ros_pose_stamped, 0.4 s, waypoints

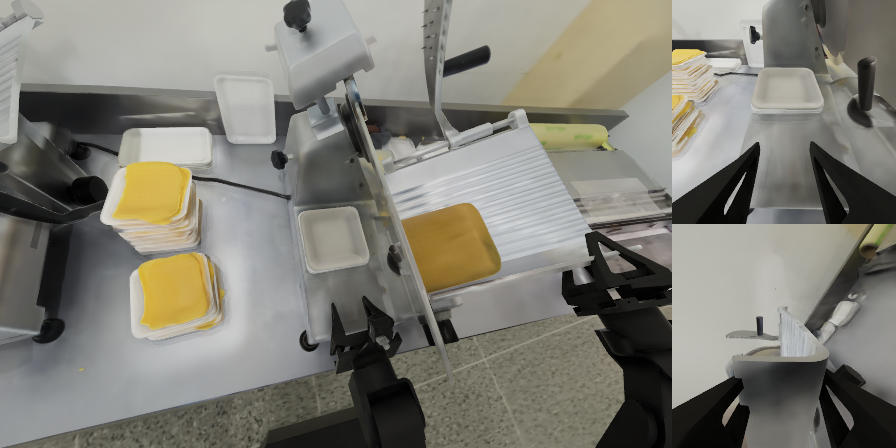R 527 -305 312, 100 -2 -1, -2 -46 -89, 62. L 528 16 131, 93 4 -37, 4 -100 0, 57. Camera 470 137 580, 44 -25 -86, -20 -96 18
right_pose: {position: {x: 0.5269, y: -0.3052, z: 0.3119}, orientation: {x: -0.604, y: 0.374, z: -0.606, w: 0.358}}
right_gripper: {position: 0.0623}
left_pose: {position: {x: 0.5276, y: 0.0159, z: 0.1310}, orientation: {x: -0.827, y: -0.017, z: -0.561, w: 0.010}}
left_gripper: {position: 0.0568}

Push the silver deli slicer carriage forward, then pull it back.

right_pose: {position: {x: 0.5925, y: -0.3021, z: 0.3127}, orientation: {x: -0.609, y: 0.371, z: -0.602, w: 0.359}}
right_gripper: {position: 0.0548}
left_pose: {position: {x: 0.5276, y: 0.0159, z: 0.1311}, orientation: {x: -0.828, y: -0.018, z: -0.561, w: 0.009}}
left_gripper: {position: 0.0575}
